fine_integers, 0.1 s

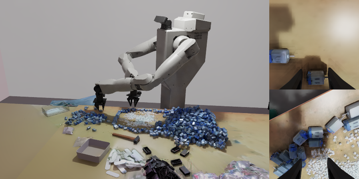R 391 27 57, 6 5 -100, -63 78 0, 39. L 648 -70 19, -8 -15 -99, -90 44 0, 39. Camera 1007 1761 871, -32 -88 -34, -94 34 0
39147,2727,5730,-10223,28910,413,3881,64755,-6957,1914,15782,-25431,1308,3883

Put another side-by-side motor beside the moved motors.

38894,2817,5592,-10391,28899,500,3996,64755,-6957,1914,15782,-25431,1308,4013
